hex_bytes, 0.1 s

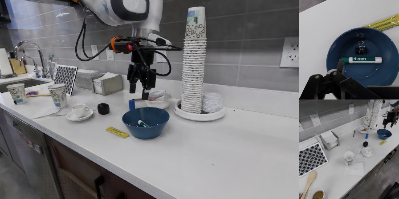R -50 185 558, -18 98 -10, -54 -1 84, 86. Camera 334, -2 34 94, 100 5 0

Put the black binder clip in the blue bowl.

80280180E80080080000C
